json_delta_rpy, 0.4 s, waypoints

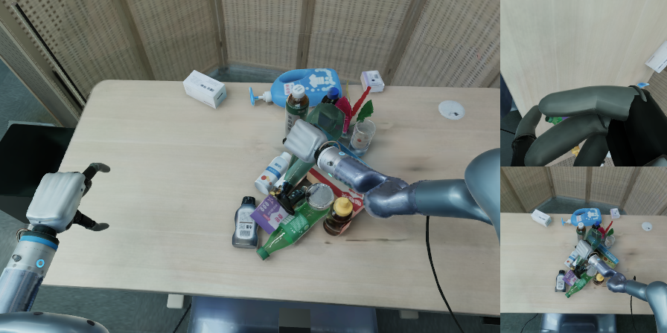R 522 -34 94, 11 -6 -99, 47 88 0, 74, tips -47 77 125, -59 140 132, -60 81 85, -70 68 75, -75 71 47. L 285 386 242, 40 -37 -84, 91 11 39, 99, tips -9 65 137, 0 155 137, 8 93 80, 28 73 79, 49 83 86. Camera 26 26 850, 50 10 -86, 9 -99 -6

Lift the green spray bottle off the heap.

{"right": {"position": {"x": -4.8, "y": -2.9, "z": 29.9}, "rotation": {"roll": 0.4, "pitch": 0.4, "yaw": 0.0}, "grip": 0.51}}
